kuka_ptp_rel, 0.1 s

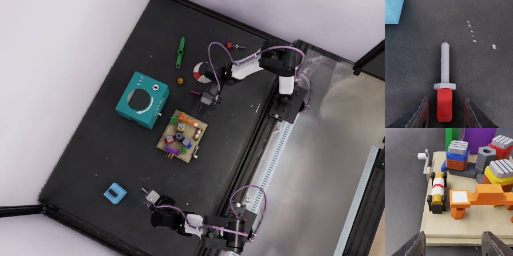R joints 14 107 44 6 -64 -55, 299 -76 61, 2 93 -37, 100 -1 3, 40. L joints 19 93 22 27 26 23, 338 341 17, 76 -20 -62, -26 -97 0, 26. Camera 192 275 1369, 9 -20 -98, -90 -43 0

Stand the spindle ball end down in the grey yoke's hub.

R: GRIP(39.7)
L: PTP_REL {A1 0.02, A2 0.08, A3 0.02, A4 0.10, A5 -0.01, A6 0.00}
L: GRIP(24.4)
